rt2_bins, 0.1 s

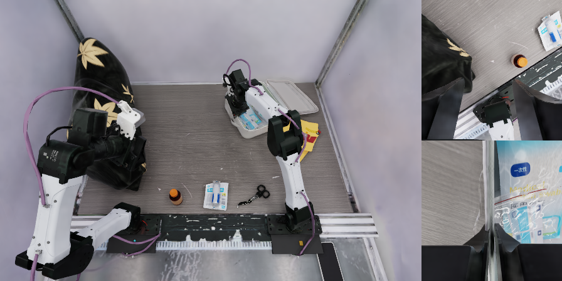R 484 -108 71, 36 16 -92, 39 -92 -1, 8. L 153 236 324, 54 -37 -76, -57 -82 -1, 64. Camera -178 -10 947, 51 2 -86, 0 -100 -2

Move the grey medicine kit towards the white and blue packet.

0 128 128 128 128 128 128 255 128 128 128 128 128 128 71
